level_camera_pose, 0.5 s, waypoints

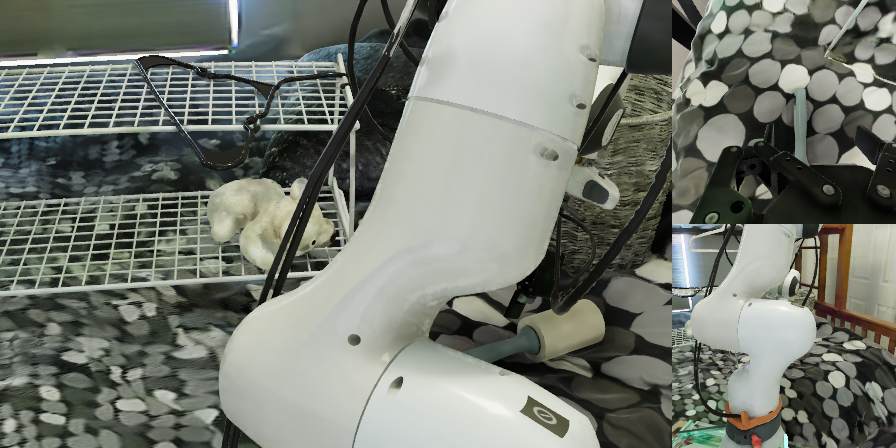R 196 667 995, -35 92 -17, -44 0 90, 89. Camera 1081, 0 49 87, 100 0 0
R549667499465592483456500590089

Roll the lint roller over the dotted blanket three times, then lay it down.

R549651493500600500456500590089
